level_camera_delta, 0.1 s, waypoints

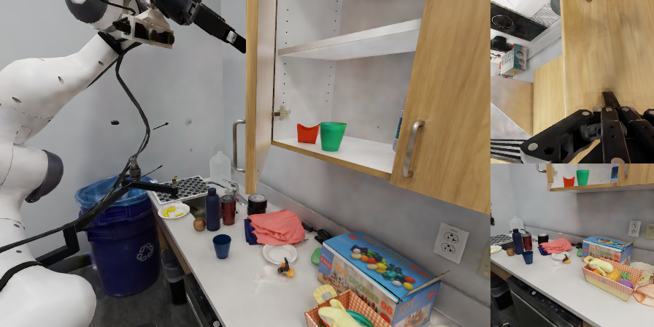R -6 -77 482, 81 56 -15, 22 -5 97, 0. Camera 700, 0 30 95, 100 0 0

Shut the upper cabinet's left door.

R553489490496497498499
